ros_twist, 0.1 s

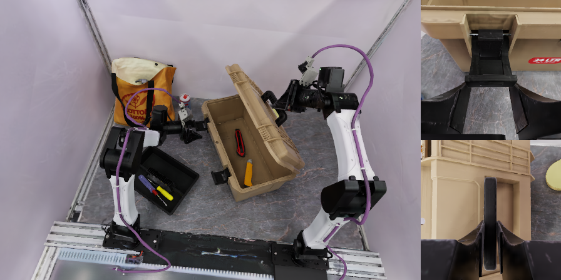R 440 -176 331, 60 59 -54, 34 -80 -50, 17. L 460 116 100, 36 -91 -22, -93 -38 3, 58. Camera -144 30 953, 55 3 -84, 9 -100 3

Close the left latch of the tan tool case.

right_twist: {linear: {x: -0.058, y: 0.130, z: -0.052}, angular: {x: -0.82, y: -0.28, z: 0.02}}
right_gripper: {position: 0.003}
left_twist: {linear: {x: 0.000, y: 0.000, z: 0.000}, angular: {x: 0.00, y: 0.00, z: 0.00}}
left_gripper: {position: 0.058}
